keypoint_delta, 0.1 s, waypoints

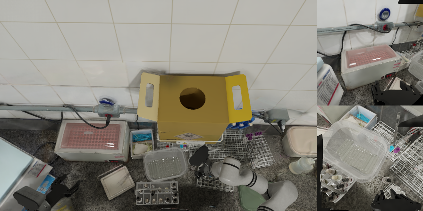R 181 1097 240, -18 97 19, 73 0 68, 22. L -380 962 171, 32 60 73, 93 -3 -38, 62. Camera 1200, -1 88 48, 100 1 0

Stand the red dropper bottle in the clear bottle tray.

R484519531499501496505501503
